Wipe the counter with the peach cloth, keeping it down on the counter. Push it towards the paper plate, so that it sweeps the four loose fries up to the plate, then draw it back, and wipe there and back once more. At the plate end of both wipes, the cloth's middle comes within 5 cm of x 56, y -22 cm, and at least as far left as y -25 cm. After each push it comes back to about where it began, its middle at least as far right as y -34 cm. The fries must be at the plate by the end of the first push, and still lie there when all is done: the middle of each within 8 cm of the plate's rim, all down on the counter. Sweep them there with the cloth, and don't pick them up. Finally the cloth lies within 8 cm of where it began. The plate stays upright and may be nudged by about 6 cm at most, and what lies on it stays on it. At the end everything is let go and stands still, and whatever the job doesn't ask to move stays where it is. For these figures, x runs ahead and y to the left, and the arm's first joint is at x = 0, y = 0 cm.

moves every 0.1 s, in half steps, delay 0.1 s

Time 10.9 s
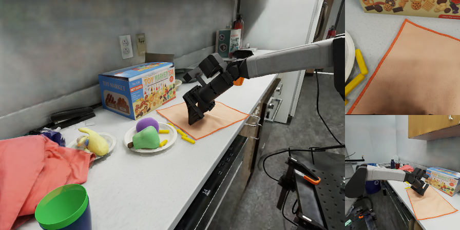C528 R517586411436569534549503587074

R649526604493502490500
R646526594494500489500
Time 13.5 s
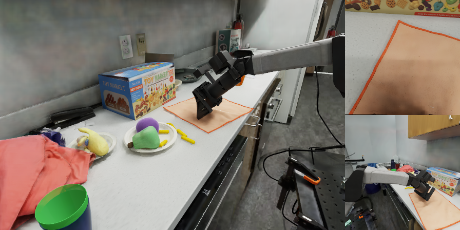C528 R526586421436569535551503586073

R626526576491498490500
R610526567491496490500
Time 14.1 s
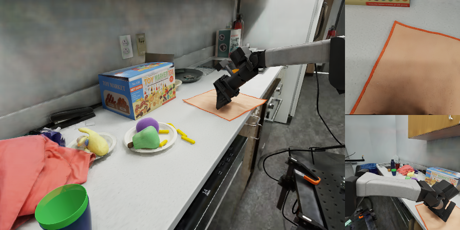C528 R547586439437569535551504586073

R529526500495500491500
R529526500495502491500
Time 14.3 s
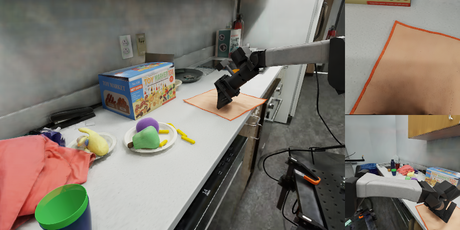C528 R547586439436569534550504587073

R529526500495502491500
R529526500495502491500
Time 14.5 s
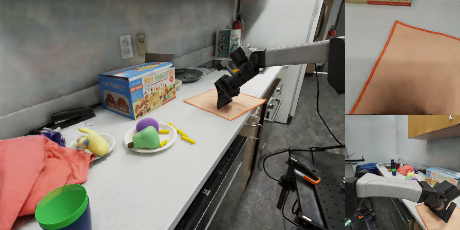C528 R547586439436569533549503587073

R529526500495502491500
R529526500495502491500
R520508504498504495500
R510490507503504499500
R511448505
R514406502
R521368487504498500500
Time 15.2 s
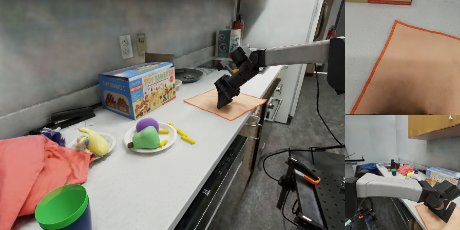C528 R548585438437571532550505587073

R523334477512490503500
R534340447515486505500
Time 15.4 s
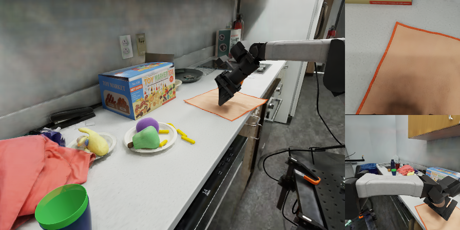C528 R549579437439573530550507586073

R543358423515480507500
R546394416513482506500
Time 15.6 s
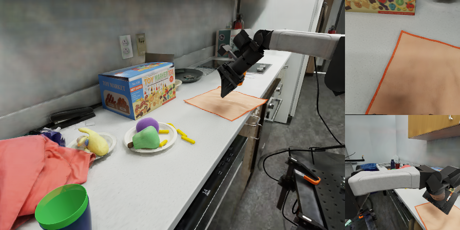C528 R551571433439574528548507587073

R538400429517482510500
R520408470525486513500
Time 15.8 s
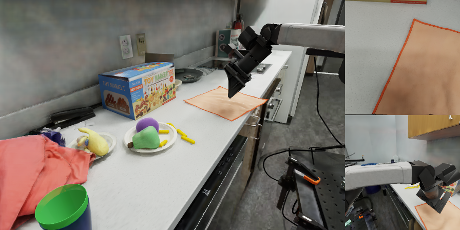C528 R555568424439576522545510589073

R505418498527490514500
R498426514528492515500
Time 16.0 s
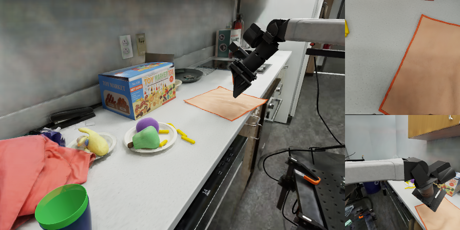C528 R557566420439577520543510590073

R499432517527494514500
R499432517527494514500
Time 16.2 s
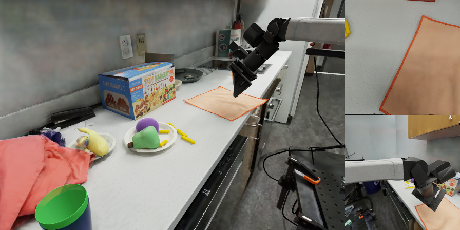C528 R557566420439577520543510590073

R498426519528496515500
R497428521527496514500
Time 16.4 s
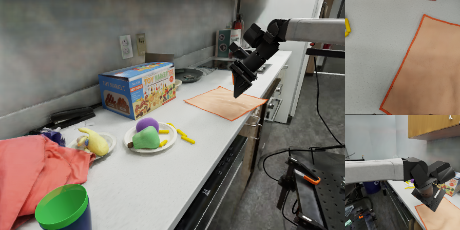C528 R557566420438576520542510590073

R496438518523498512500
R493462515516498509500
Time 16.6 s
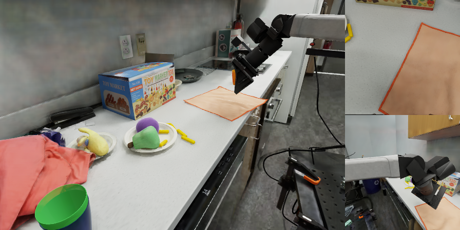C528 R557561421436573524541506591073

R493486510507500503500
R495502506
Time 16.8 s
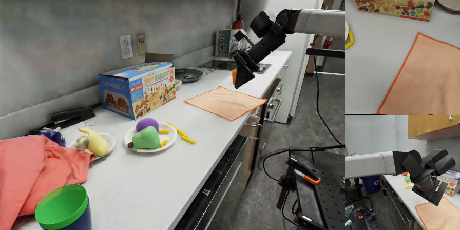C528 R557557422434570527540502592073

R499506502
R499508502
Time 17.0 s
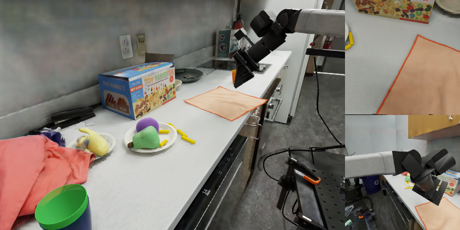C528 R557557422433569528540502592073

R499508502
R499508502
R499508502
R500510500
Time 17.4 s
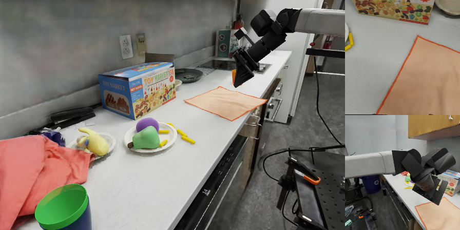C528 R557556422433569528540501592073

R502514501
R503514499
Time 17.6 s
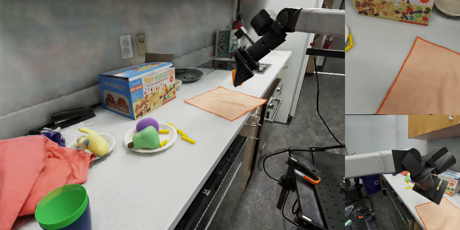C528 R556556423433568528540501592073

R503510499
R503506497
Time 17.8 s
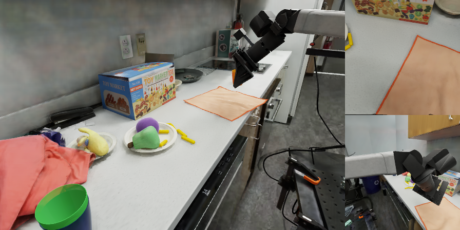C528 R556557423433569528540502592073

R503502497
hold
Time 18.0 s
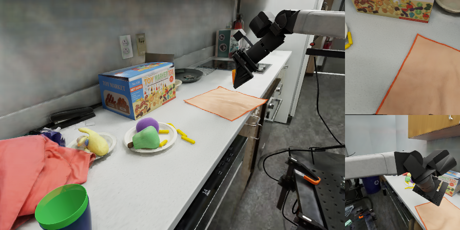C528 R557557423434570528540502592073

hold
hold
